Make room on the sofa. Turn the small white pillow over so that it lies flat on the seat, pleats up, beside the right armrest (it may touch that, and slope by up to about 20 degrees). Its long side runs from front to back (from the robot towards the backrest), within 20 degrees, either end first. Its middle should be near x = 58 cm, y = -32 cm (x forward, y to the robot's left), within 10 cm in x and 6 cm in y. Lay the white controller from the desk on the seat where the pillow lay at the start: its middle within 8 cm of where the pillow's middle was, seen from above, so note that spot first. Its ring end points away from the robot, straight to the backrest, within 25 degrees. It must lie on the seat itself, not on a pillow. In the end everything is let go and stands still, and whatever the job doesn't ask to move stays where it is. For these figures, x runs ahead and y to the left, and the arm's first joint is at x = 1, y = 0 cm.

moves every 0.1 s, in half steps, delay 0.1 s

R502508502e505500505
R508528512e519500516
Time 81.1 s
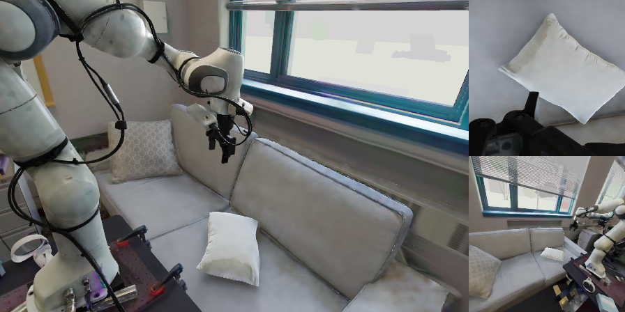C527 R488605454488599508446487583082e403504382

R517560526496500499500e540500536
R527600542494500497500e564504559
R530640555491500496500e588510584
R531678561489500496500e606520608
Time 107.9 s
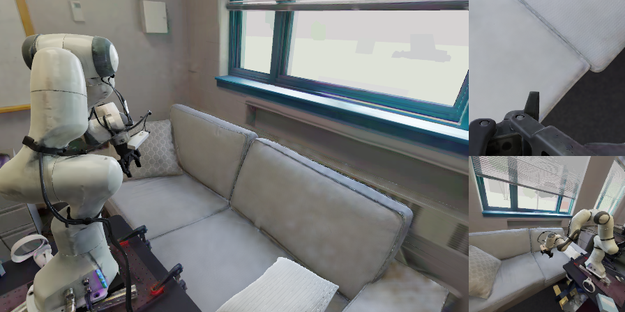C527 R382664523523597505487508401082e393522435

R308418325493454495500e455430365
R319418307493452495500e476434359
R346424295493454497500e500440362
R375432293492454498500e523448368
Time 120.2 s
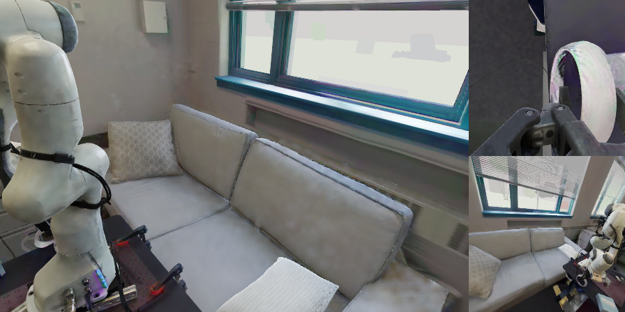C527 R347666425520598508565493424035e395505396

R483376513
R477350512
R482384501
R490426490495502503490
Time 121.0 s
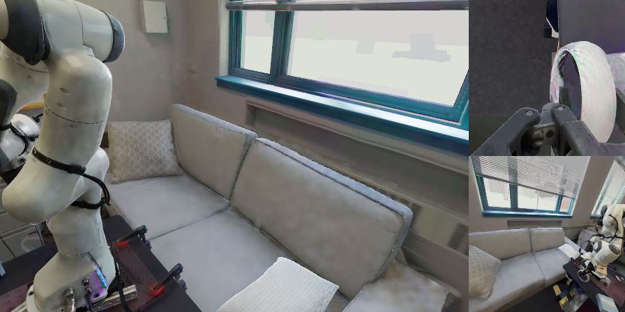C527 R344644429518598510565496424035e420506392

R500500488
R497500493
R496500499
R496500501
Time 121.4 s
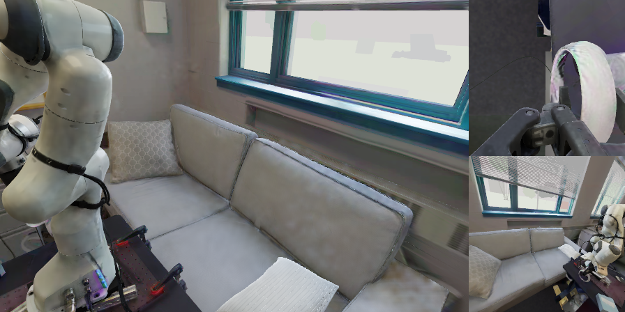C527 R345645427519598508565493424035e420506392

R495498503
R495500503
R495500503
R497500504
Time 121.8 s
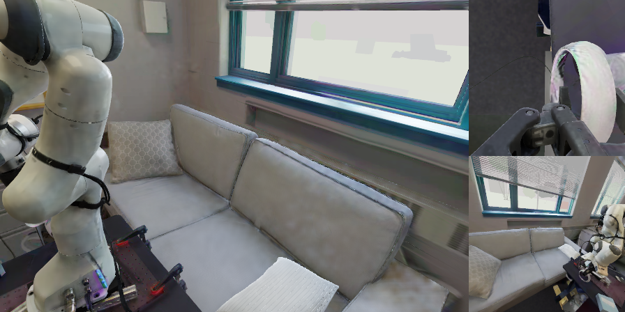C527 R344644427520598508565493425035e420506392

hold
hold
R501500506500502500490e500500500
R500498522500508500490e490498498
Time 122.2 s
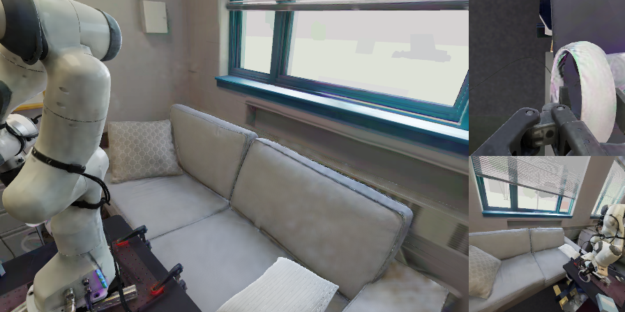C527 R344645427520598508565493425035e419506392

R499496547502514500490e476496497
R499492581504522499490e456492498
R504492615507530497490e435490502
R509494646509536496490e413492510
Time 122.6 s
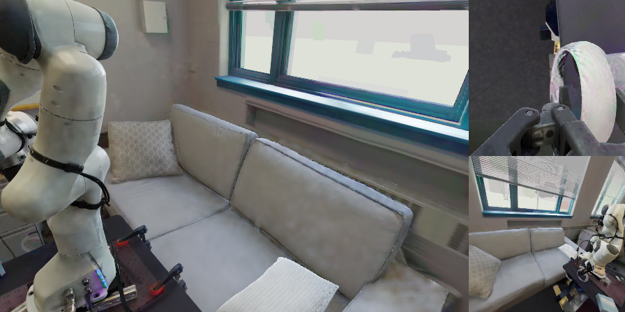C527 R343643433521598508560494420035e416505392

R518500672510542492490e394494524
R530508693510546490490e378500544
R547518713510550490490e369510567
R569530727509554487490e367524591
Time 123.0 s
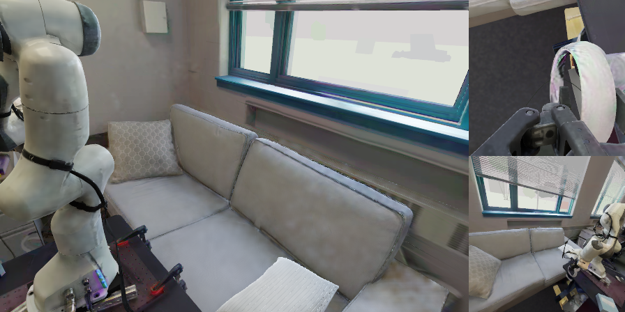C527 R347641458525597507540496408035e404505395

R591546737508556489490e374540616
R618564743508556489490e389558642
R587558673505538493490e423550616
R608572669503540493490e444564632
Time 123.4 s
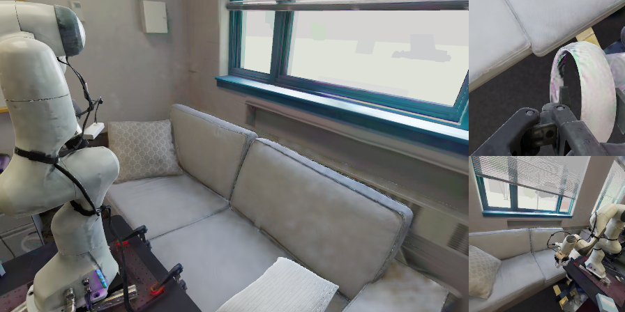C527 R362645491531595502511498401035e389509409

R634588670503546494490e468580647
R682608686505554497490e496602670
R647588644504540499490e505584633
R672608635502542500490e530602640
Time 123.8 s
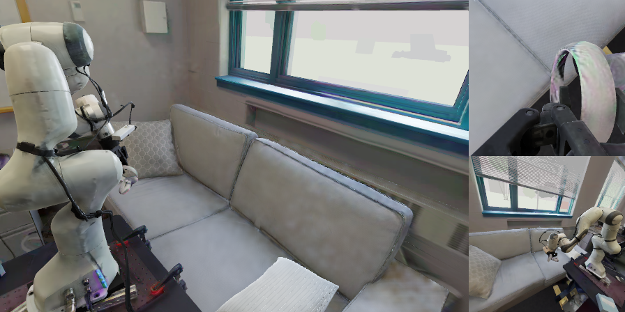C527 R384656514535594494488499401035e384519428

R693626618502546502490e557618639
R735650610501552504490e592642646
R686620582504538503490e579614609
R704636563503540505490e603628599
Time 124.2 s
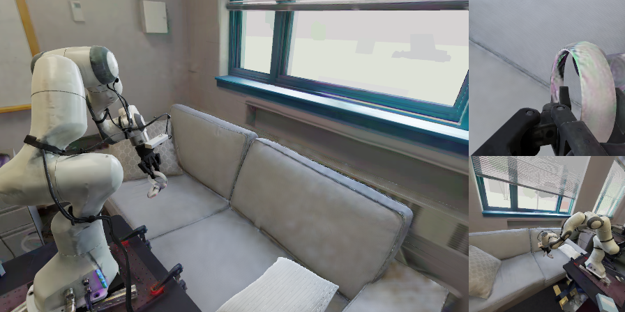C527 R414673528532593485464497407035e392534447

R712650541505546507490e623640583
R739668519504552509490e648658569
R685630513507538507490e617624547
R691638492507540507490e629632529
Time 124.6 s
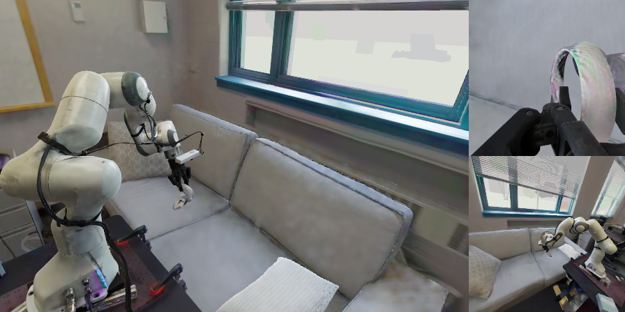C527 R451697530525594476441495420035e410555460

R686642473508542510490e631636509
R697652452508546510490e640646492
R701660431510548510490e645652475
R689656418510546510490e638648459
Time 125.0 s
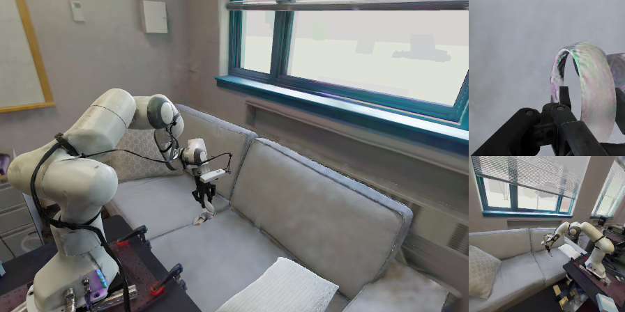C527 R474714523516595472427492433035e427571461

R662640417513542509490e620636448
R634620428513536507490e598618445
R605596443513530505490e575598449
R577572460511524504490e553576457
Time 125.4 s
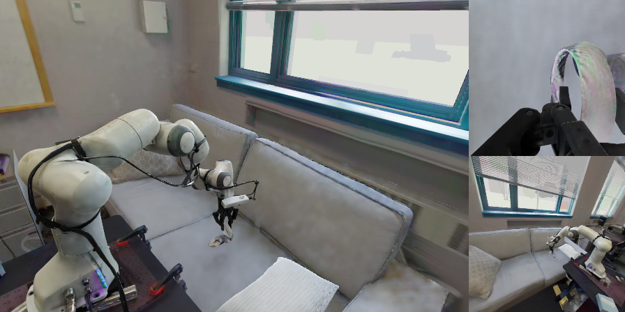C527 R497735506505596471414489450035e444589455

R553546480510516502490e532552470
R533524498508508500490e518530483
R521510508507504497490
R514502511507502497490
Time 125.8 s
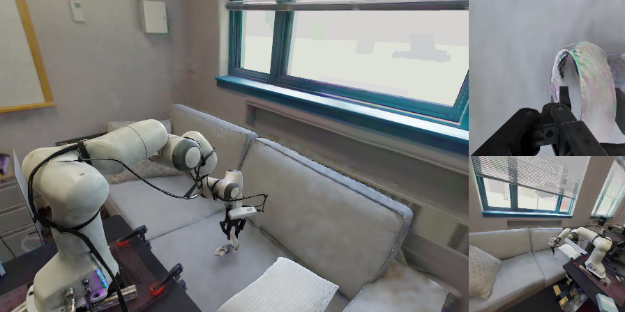C527 R504742501501596473410489457035e450597451

R515500507
R516500503
R516500499
R516502499
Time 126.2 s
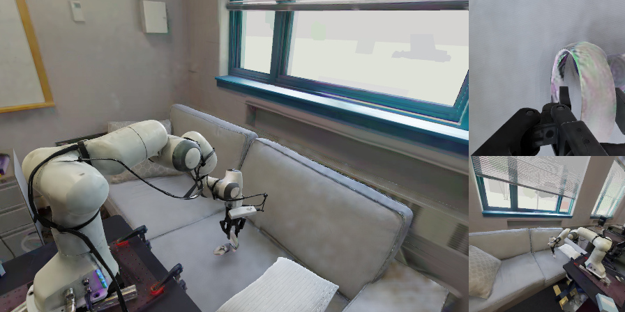C527 R504742502501597474410489457035e450598451

R513502496
R509502498
hold
hold
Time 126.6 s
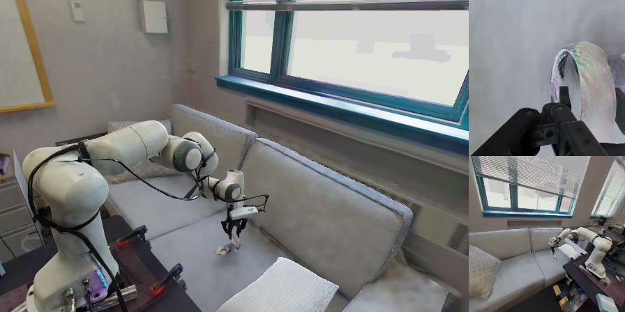C527 R506743502501597476410491458035e451598450

hold
R498504500
R496510499
R496516499
R498520502498498502490
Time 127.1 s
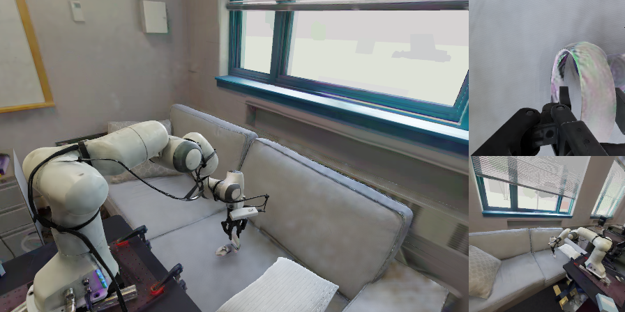C527 R506744502501597476410491458035e451599450

R499522504
R501518504
R500516502
R500516502
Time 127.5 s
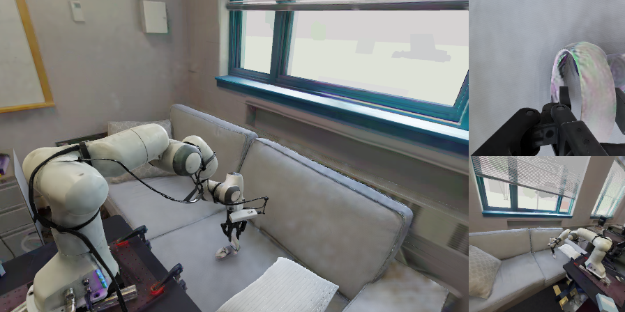C527 R506746502502597476410491458035e450602450

R500516500
R500518500
R498518498
R498520498
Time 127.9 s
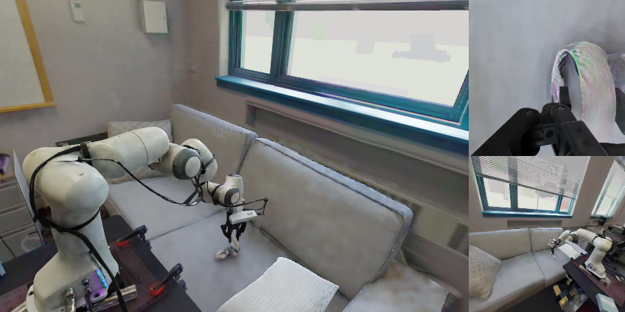C527 R506749502502597477410491457035e450605449

R500500500500500500490
R500500500
hold
hold
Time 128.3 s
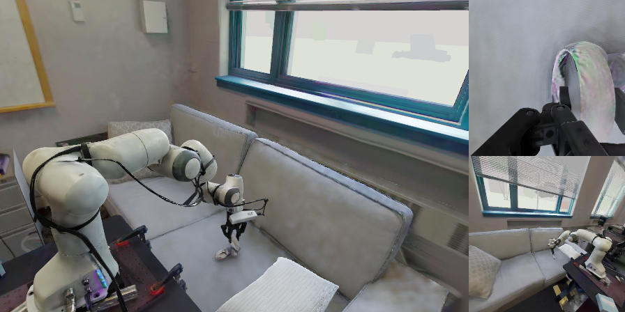C527 R506749503502597476410491457035e450606449

R500498500500500500527
R500498500500500500527
R500498500500500500527
R498498498500500500520
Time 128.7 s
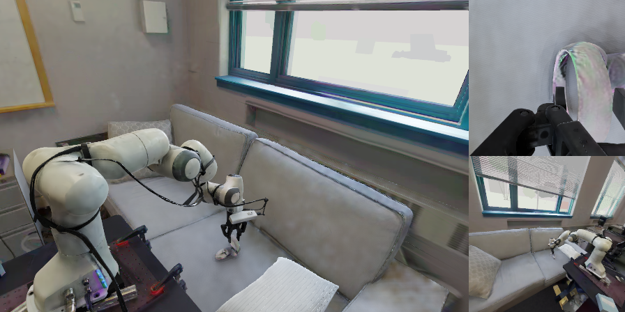C527 R506749503502597477410492457050e450606449

R498500498500500500512
R499500496
R499500496
R499498496
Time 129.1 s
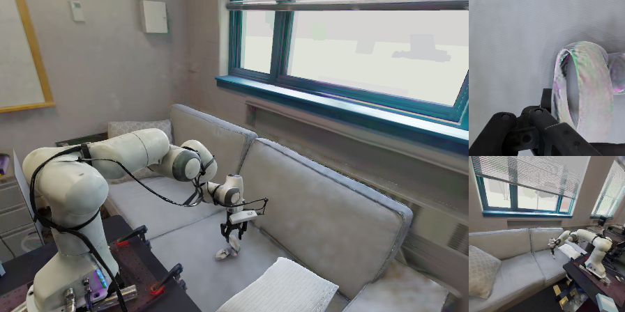C527 R506749503502597477410492457062e450606449

hold
hold
hold
R500496500
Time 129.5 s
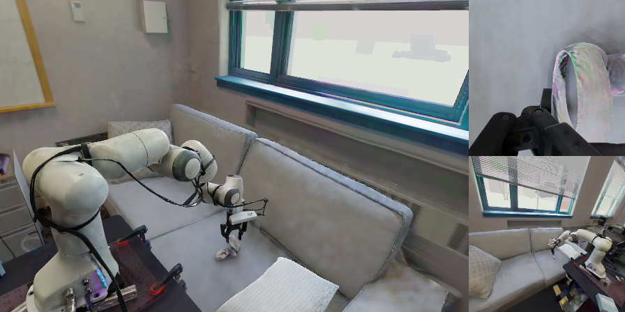C527 R506749503502597477410492457062e450606449

R500496500
R500486502498500500521
R499476506498500500521
R497432516498500500519
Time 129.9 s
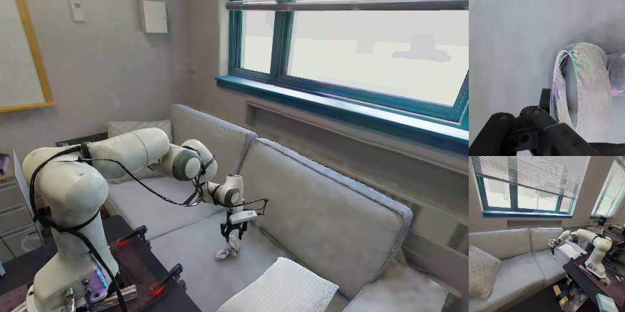C527 R506748503502597477410492457072e450603449

R494392523498500502510
R492360531
R486342530
R484382511493500503500
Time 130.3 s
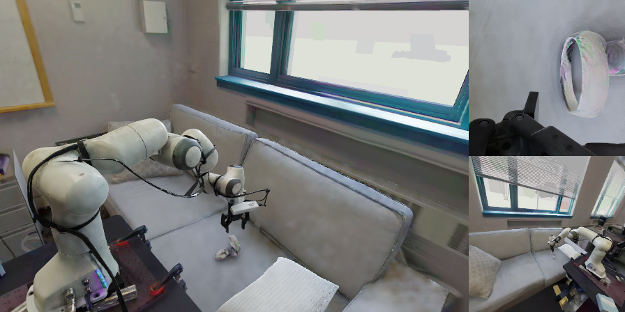C527 R508732510503598479410493457082e450593451

R481430494493500503500
R481474482493500503500
R486500479494500501500
R491506484494500501500
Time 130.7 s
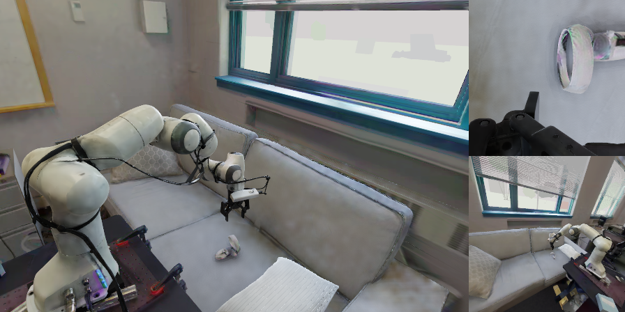C527 R506723510502598478410492457082e450582452

R496504491
hold
hold
R504498501
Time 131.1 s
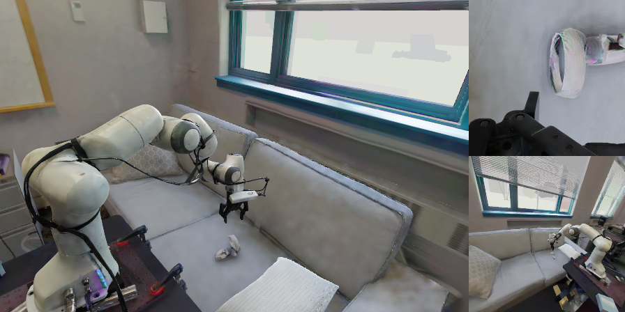C527 R505724509501597477410491457082e449582452

R504498499
R506498499
R506498499
R506498501
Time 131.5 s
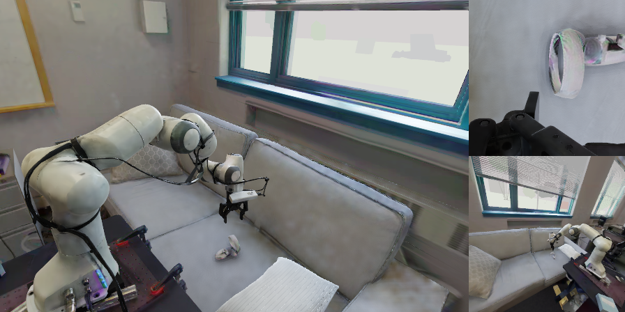C527 R505723509501597476410491457082e449582452

R504500503
hold
hold
hold
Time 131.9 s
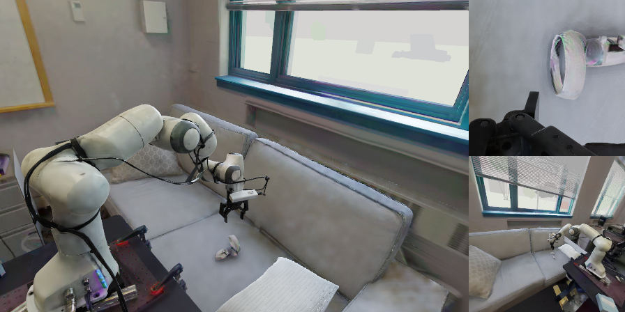C527 R505723509501597476410491457082e449582452

hold
hold
hold
hold
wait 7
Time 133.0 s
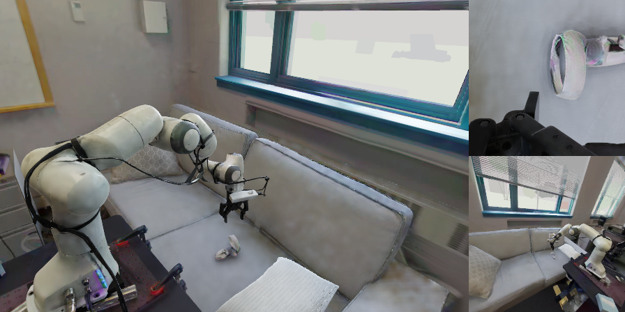C527 R505723509502597476410491457082e449583452

hold
hold
hold
hold
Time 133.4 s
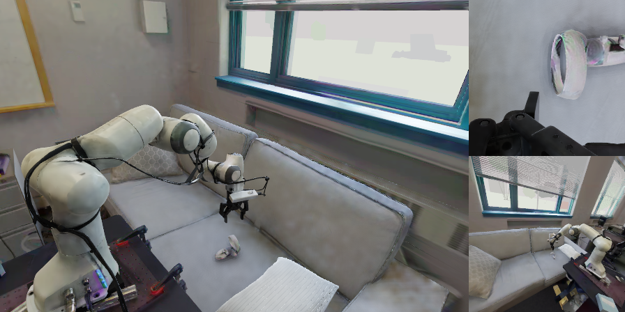C527 R505723509502597476410491457082e449583452

hold
hold
hold
hold
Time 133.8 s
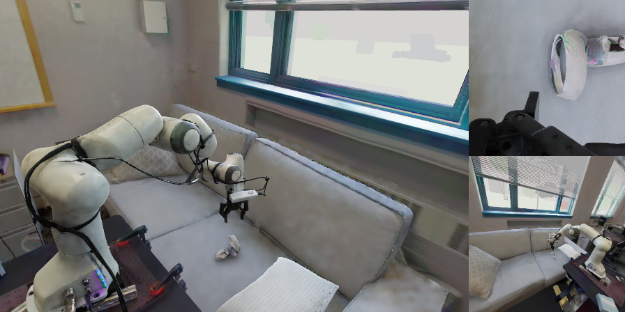C527 R505723509502597476410491457082e449583452

hold
hold
hold
hold
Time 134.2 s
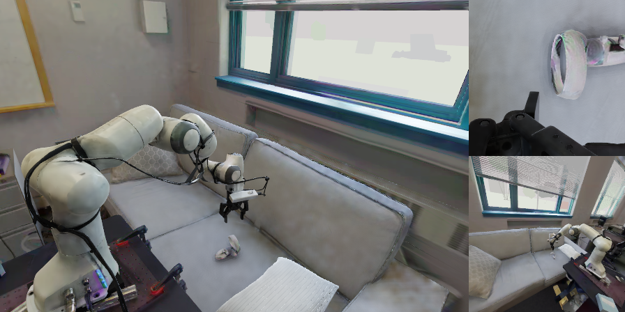C527 R505723509502597476410491457082e449583452

done
